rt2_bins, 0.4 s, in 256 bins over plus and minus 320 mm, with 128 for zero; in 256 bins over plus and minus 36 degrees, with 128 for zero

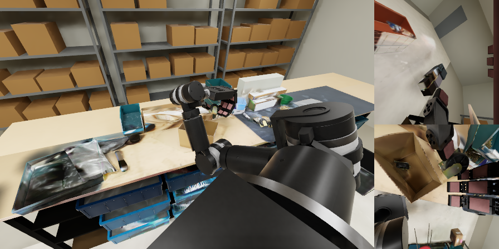R 499 -653 201, 63 -57 -53, -78 -50 -38, 34, tips -26 91 162, -18 145 172, -39 144 128, -37 163 103. L 405 480 60, 94 -1 -34, -13 -94 -32, 122, tips -34 -91 164, 70 -223 214, 65 -250 189, 62 -267 155. Base. Head -44 38. Camera 89 -40 655, 56 -55 -61, -70 -72 1

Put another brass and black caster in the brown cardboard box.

0 139 164 125 124 120 157 184 128 128 128 128 128 128 128 128 128 128 128 128 128 128 128 128 128 128 0 128 128 128 128 128 128 128 128 128 128 128 128 128 128 128 128 128
